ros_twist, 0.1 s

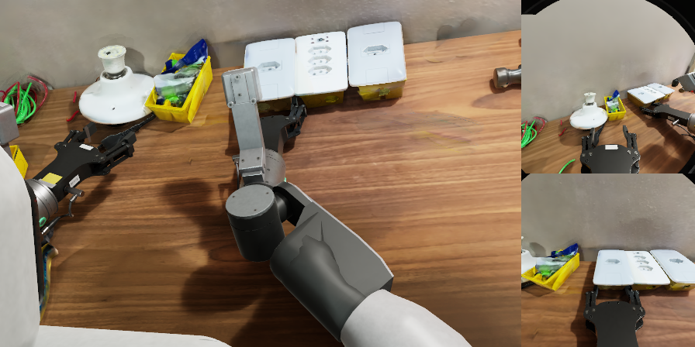R 564 16 16, 93 12 -34, 12 -99 0, 63. L 475 240 76, 91 -29 -30, -30 -95 1, 69. Camera -3 -202 704, 53 26 -81, 14 -97 -22

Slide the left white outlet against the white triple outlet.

right_twist: {linear: {x: 0.015, y: 0.002, z: 0.004}, angular: {x: 0.00, y: 0.00, z: 0.00}}
right_gripper: {position: 0.060}
left_twist: {linear: {x: 0.000, y: 0.000, z: 0.000}, angular: {x: 0.00, y: 0.00, z: 0.00}}
left_gripper: {position: 0.070}
